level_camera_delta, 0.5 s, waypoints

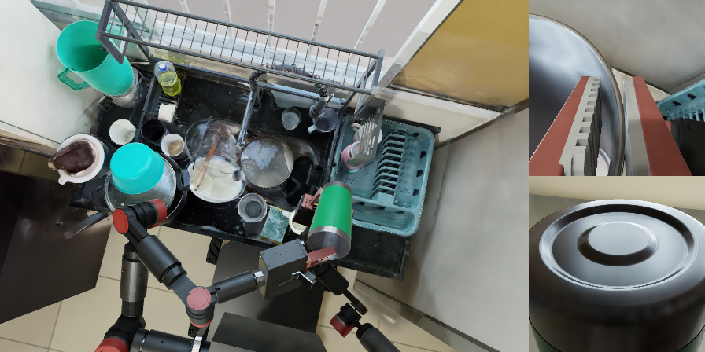R 168 946 60, 13 -92 37, -95 -1 32, 70. L 140 878 -65, 92 26 29, -6 83 -56, 8. Camera 1422, 0 99 12, 100 0 0

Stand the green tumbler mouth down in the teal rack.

R500500500500500500459 L494492492500500500516
